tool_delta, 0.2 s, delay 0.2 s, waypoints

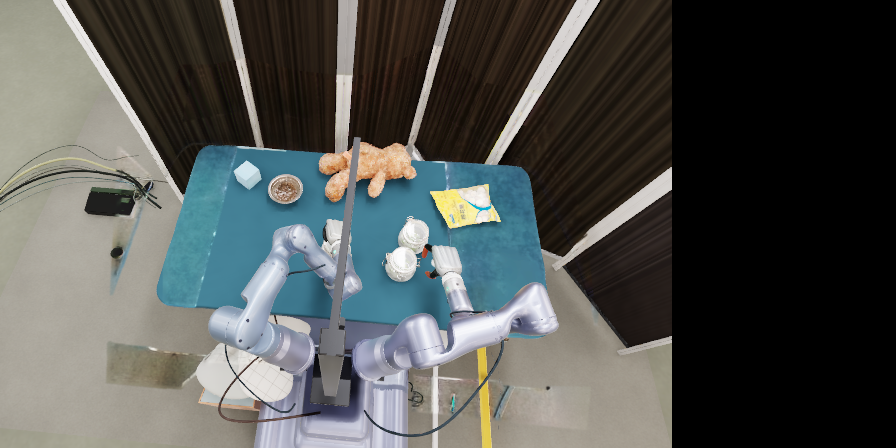R 319 1229 483, -56 82 10, -13 -21 97, 45, tips -44 89 122, -57 126 139, -55 70 80, -68 75 69, -80 72 53. L 22 1260 568, 0 100 -3, 18 3 98, 88, tips 14 71 135, 30 152 141, 27 75 86, 41 74 67, 63 71 73. Camera 1370, 1 89 46, 100 -1 0

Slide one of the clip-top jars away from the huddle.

R500500500499500499499 L537487495498500465477t500500500i500500500
